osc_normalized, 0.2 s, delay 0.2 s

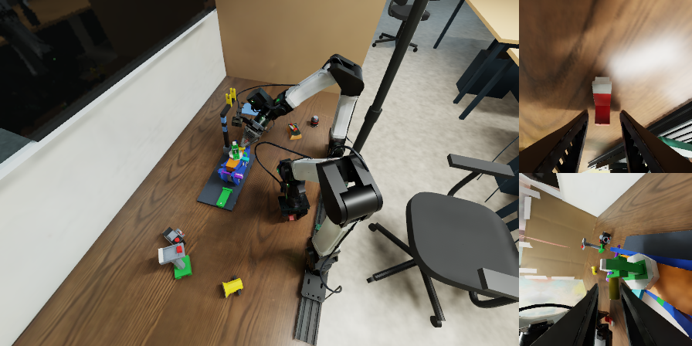R 365 -63 168, 30 89 -35, 28 -43 -86, 29. L 119 102 19, -7 16 -98, -90 -43 0, 42. Camera 117 508 782, 19 -59 -79, -95 -31 0

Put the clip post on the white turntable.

[0.000, 0.000, 0.000, 0.003, 0.003, 0.002, 0.41, 0.000, 0.000, 0.000, 0.000, 0.000, 0.000, 0.52]
